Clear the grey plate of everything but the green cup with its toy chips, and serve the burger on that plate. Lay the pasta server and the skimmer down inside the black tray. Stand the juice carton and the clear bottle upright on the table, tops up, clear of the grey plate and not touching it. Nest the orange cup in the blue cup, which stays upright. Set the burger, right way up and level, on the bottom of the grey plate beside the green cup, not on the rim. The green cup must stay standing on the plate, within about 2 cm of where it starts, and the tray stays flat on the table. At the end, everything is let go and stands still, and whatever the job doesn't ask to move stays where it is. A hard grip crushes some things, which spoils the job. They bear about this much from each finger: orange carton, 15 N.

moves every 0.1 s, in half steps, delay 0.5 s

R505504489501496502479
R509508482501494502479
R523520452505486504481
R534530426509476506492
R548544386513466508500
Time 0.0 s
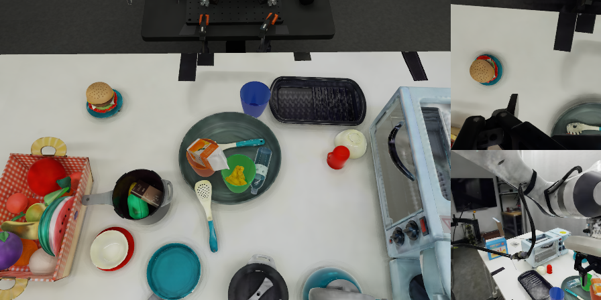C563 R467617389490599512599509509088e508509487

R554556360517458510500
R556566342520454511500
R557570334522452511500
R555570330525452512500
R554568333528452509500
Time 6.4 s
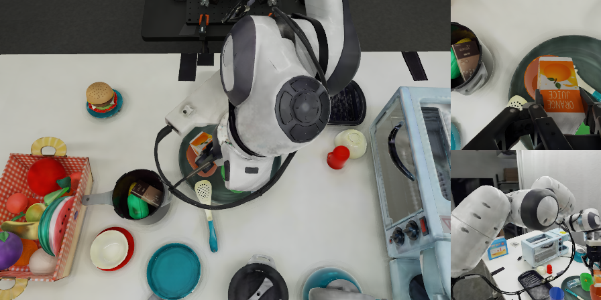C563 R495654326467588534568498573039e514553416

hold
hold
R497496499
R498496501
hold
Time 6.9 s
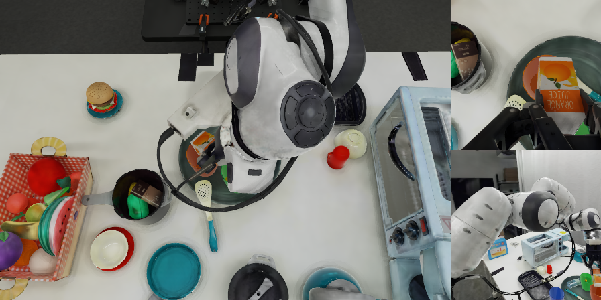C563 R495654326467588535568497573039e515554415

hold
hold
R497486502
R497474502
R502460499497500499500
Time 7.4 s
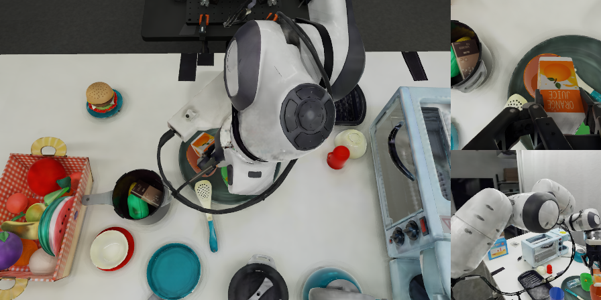C563 R495654325467588535568497573039e515554415

R506448498495500496500
R528446488489498484500
R547450480482496471500
R574462463472492456500
R589476450462490446500
R600488448455488439500
R603494448454488437500
R605498451451488437500
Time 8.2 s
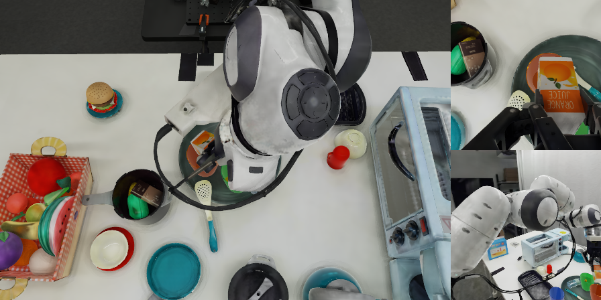C563 R498647323471590531567496574039e514552417

R606498453449486438500
R599516460451488444500
R593530465454490452500
R575562475461492461500
R563586478467494470500
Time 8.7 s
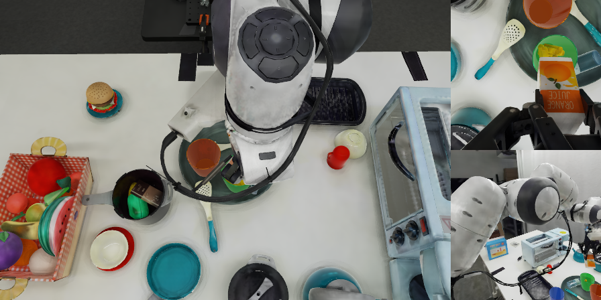C563 R516645309506600505559492580039e508545421

R545612484475496478500
R531626486481498484500
R521616488488500489500
R514602488490502492500
R511570485492502496500
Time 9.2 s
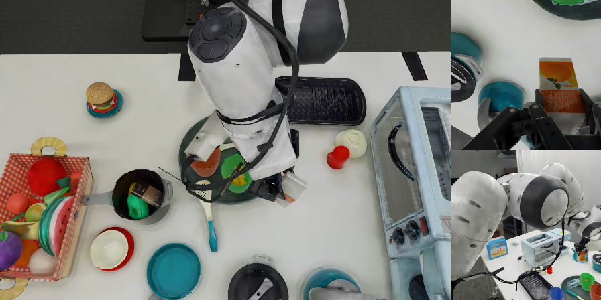C563 R532652301537591481551497586039e501546421

R510546483492502496500
R511526480492502496500
R510516483493502497500
R510506483493502497500
R510502486493502497500
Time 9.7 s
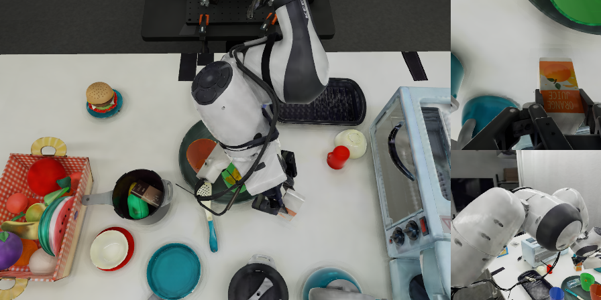C563 R535675301542588477550498586039e497556416

R510498486492502498500
R511496488492500498500
R509496489494500499500
R510496490494502499500
R507498493
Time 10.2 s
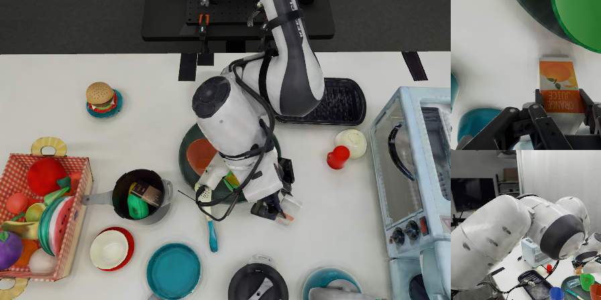C563 R535679301543587477550498586039e497560414

R504498495
hold
hold
hold
hold
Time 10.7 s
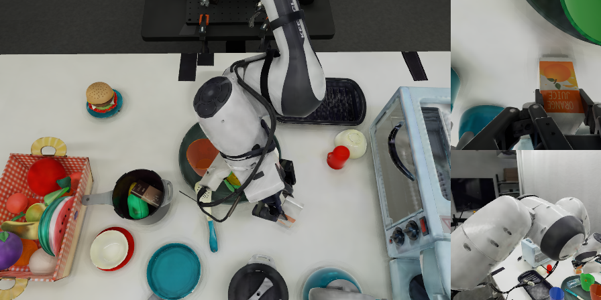C563 R536679299543587475551500586039e497561414

hold
hold
R502500503
R501500504500498500529
R501500504500498500529
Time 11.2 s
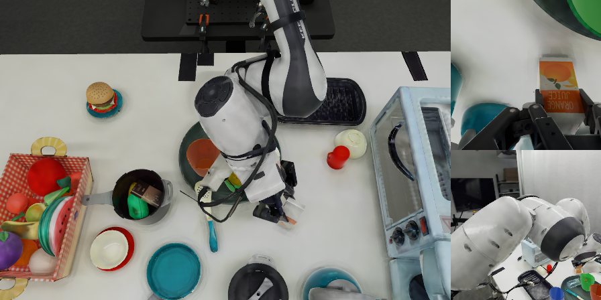C563 R536679299543586474551500586039e497561414

R499500503500500500526
R499500503500500500517
R493488505500500500507
R489478508
R476450514
R464426525
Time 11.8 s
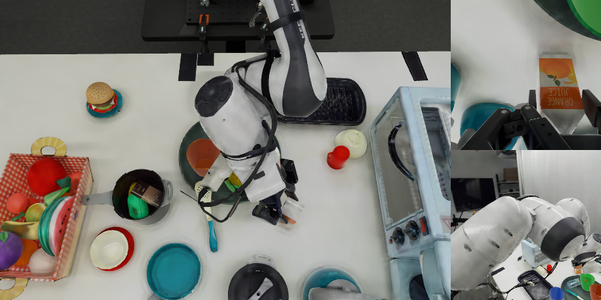C563 R536679299543586474551500586062e496561414

R465414530
R470414533
R479430539508500504500
R484446543512502506500
R471458559519512513474
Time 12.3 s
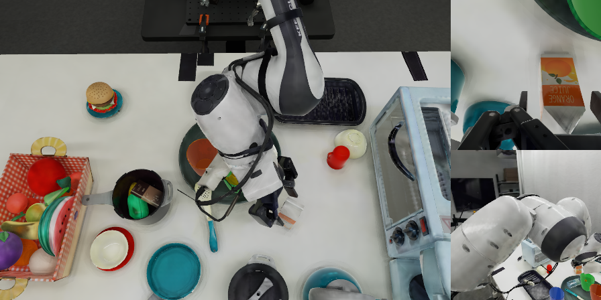C563 R534675299544586473551501586069e495559415

R452462575525522522474
R428462599530534533477
R412456615534542542487
R404450628536548548500
R400446633533552550500
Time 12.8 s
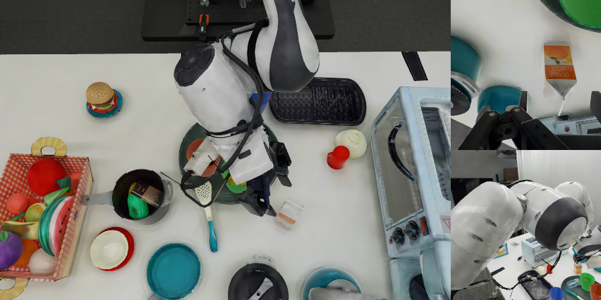C563 R528663302541587473553501585061e496547422

R405448627527552549500
R411450620522550546500
R424458604517544539500
R435464589513538532500
R452470568508530526500
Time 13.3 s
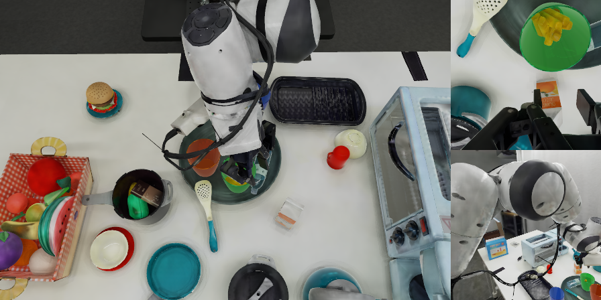C563 R515660317518597481570501571042e503536429

R462474551506522520500
R475478534505516514500
R483482524505510511500
R485482517504508509500
R488484514504508509500
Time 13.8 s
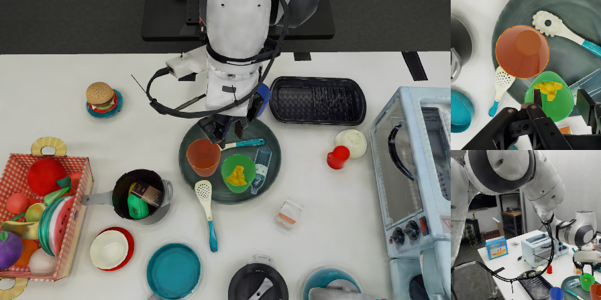C563 R502655333493599489583512554042e510526438

R489484512503508508500
R488484511503506508500
R491484508502506506500
R495488506501504504500
R498494504
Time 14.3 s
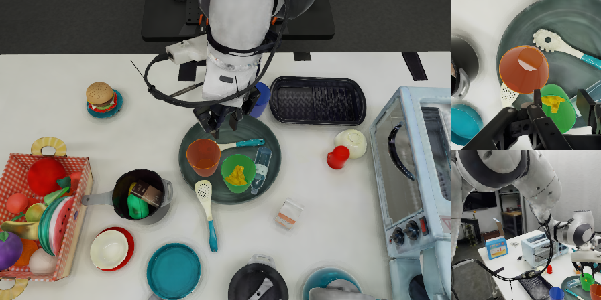C563 R501654336490599491585514551042e511525440

hold
hold
hold
hold
hold
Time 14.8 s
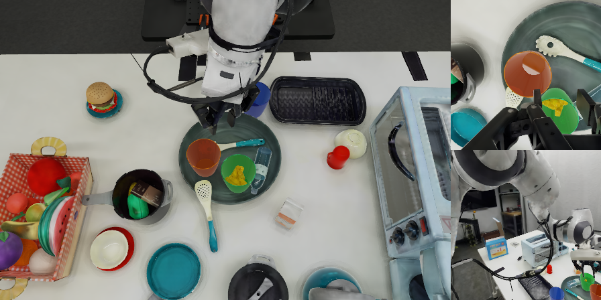C563 R499652337486599492586516549042e512524441

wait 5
R499514496
R498528494
R495562489
R491592484
R488606479
R484606477
R486586476
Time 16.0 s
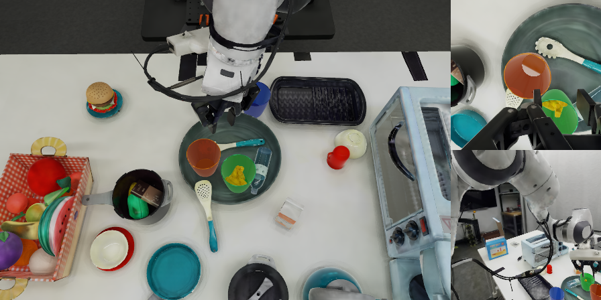C563 R499652338486599493586516548042e512524441

R486566473
R488546472
R489534474
R491522477
R492516479
